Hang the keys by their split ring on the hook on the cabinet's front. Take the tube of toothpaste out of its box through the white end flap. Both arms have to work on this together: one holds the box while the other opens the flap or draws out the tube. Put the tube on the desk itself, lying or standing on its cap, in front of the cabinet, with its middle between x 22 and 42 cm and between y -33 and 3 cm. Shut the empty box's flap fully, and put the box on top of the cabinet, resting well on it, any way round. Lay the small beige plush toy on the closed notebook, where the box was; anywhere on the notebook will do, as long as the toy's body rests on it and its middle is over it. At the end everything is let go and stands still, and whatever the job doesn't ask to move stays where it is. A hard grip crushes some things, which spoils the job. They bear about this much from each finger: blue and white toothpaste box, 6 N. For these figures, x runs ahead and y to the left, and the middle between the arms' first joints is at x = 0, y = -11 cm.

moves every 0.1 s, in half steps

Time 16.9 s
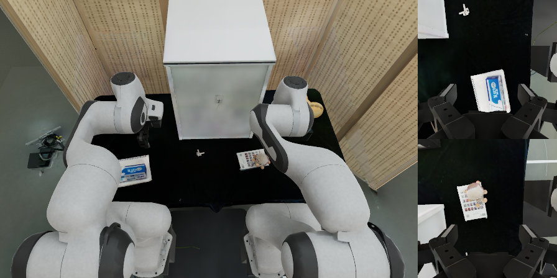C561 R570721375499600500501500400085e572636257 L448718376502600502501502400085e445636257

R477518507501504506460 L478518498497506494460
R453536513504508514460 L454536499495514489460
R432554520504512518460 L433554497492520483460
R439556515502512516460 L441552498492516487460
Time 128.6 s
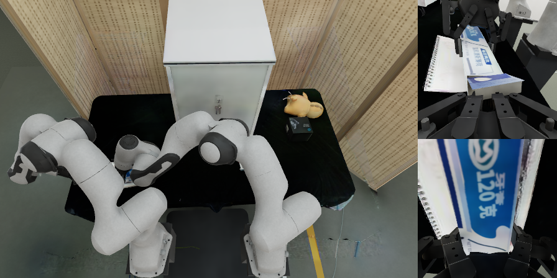C561 R400790364464593497516503401058e522677349 L374786359590541486493481402004e392673342

R477494496 L492508501498506498496
R484494498 L494508501498506498514
R488494497 L496506500
R490494497 L496504500
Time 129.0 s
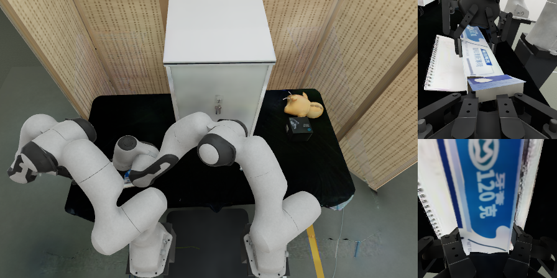C561 R399790364464593498514503401058e521677348 L374786359590541484492480402016e392674343

R490494497 L496504500500504498491
R490494499 L498504500500502498486
R492494499 L498504500500500500489
R496494500
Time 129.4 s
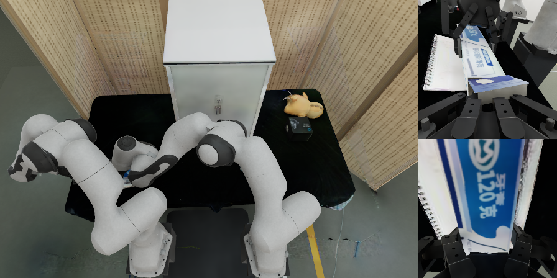C561 R398790363463593498514503401058e520677348 L374787359590540482490480403004e391675343

R498494500
R500494500
R500494500
R500494502
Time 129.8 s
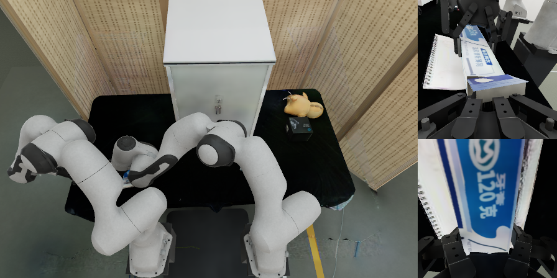C561 R397790363463593498514503401058e520678348 L373787359590540483490480402004e391675342

R500494500
R500496500
R500496500
hold
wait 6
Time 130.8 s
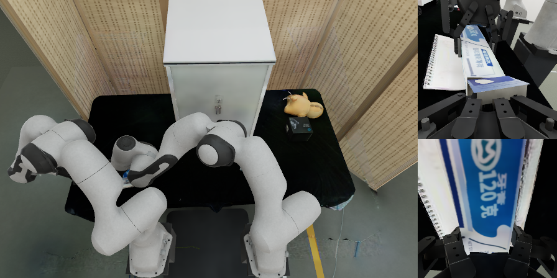C561 R397789363463593498514503401058e520678348 L373787359590540483490480402004e391675342

hold
hold
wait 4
R504500500500500500527
R504500500500500500527
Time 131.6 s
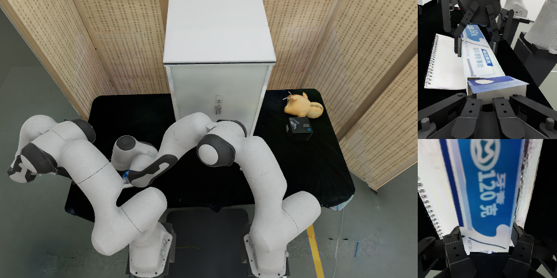C561 R397789363463593498514503401065e520678348 L373787359590541483491480402004e391675342

R504500500500500500524
R504500500500500500516
R504500502500500500507
R504500502
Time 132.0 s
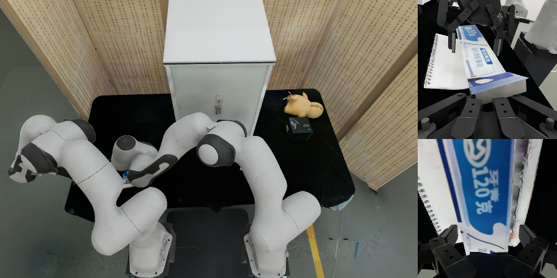C561 R397789363463593498514503401085e520678348 L373787359590541483491480402004e391675342

hold
hold
hold
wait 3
R508496503506498499500 L504504502500502498496
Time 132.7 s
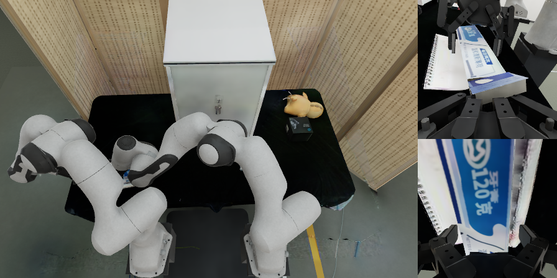C561 R398789363463593498514503401085e520677348 L373787359590541483491480402003e391674342

R515496506510496499500 L508506503498502498514
R523496511514496498500 L510510503
R528496515516496498500 L513514505496502496500
R528494517518496500500 L513516505496502496491
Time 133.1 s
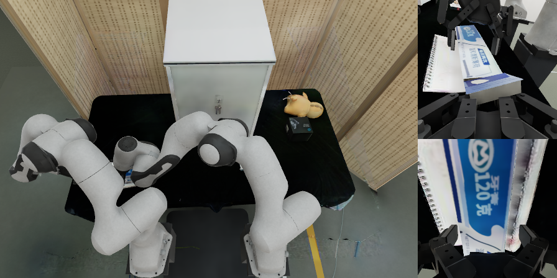C561 R401788364464593501517508402085e521675347 L375787359590540482490479403016e392674343

R526494515518498500500 L513518507496502496486
R519496510518500496500 L507510505496502496490
R511500505519504492500 L502500504
R506496501518504496500 L502484498498498496500
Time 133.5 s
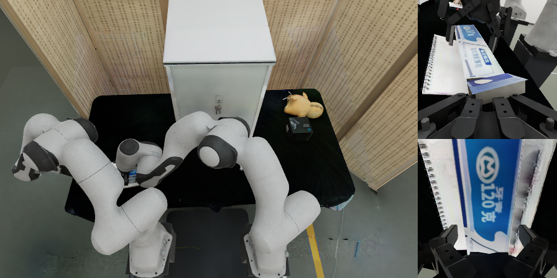C561 R404789366466594508519515403085e521671345 L376787360590539481489478403004e392674343

R504494500516502502500 L505468493497496494500
R506490501515502506500 L511452491497494494496
R511490505513502511500 L515440488499492492514
R511492505511502511500 L519434488499490492500
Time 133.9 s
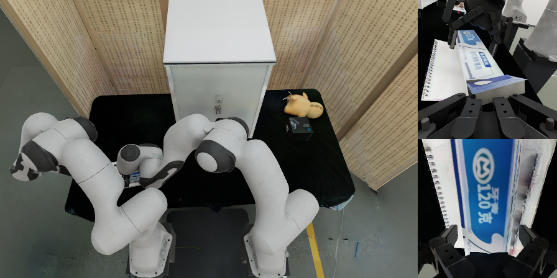C561 R405788366464592515518522404085e519668341 L378783359591538482491477403009e393671342

R510492503511502511500 L521434488499488492500
R508490501509502511500 L525436489499488492491
R508488499509504513500 L527436491499488492486
R504490500507502509500 L522452496499490492489
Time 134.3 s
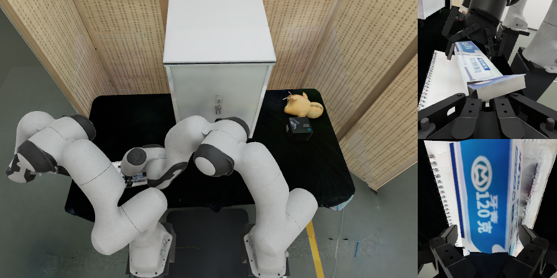C561 R407788366460590519516527405085e519666338 L380775357592537486494477403005e395665339

R502490500507502509500 L522456500499490494500
R500490498507502509500 L520460502499490494500
R498490500507502509500 L520460502499490492500
R498492498505502506500 L517468504501490494496
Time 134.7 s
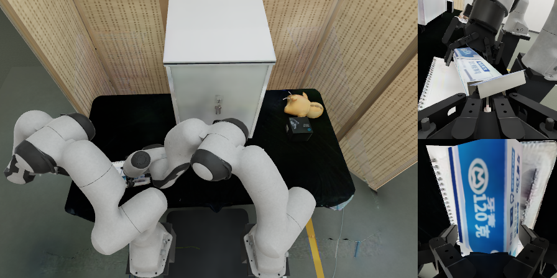C561 R408787366457588521515530406085e517664335 L383771356592536487496476403003e397661337

R496490498505502506500 L515470506501490494514
R496490498503502506500e477492458 L513472509501490494500
R496490500503502508500e475492453 L513472511501490494500
R496492498503502506500 L513472511501490494491
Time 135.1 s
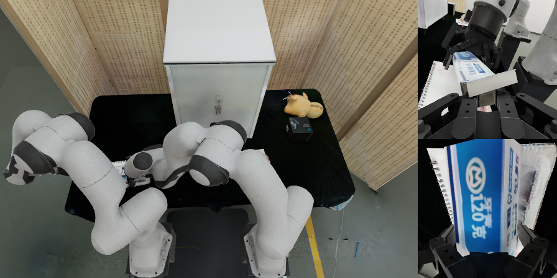C561 R409787367455586523514532406085e515664331 L384769356593536489497477403016e398659336

R496490496505502506500 L515470510501490494486
R494490499503502506500 L511472511501492494490
R492490499 L507478511501492494500
R492490499 L505482511501492494500
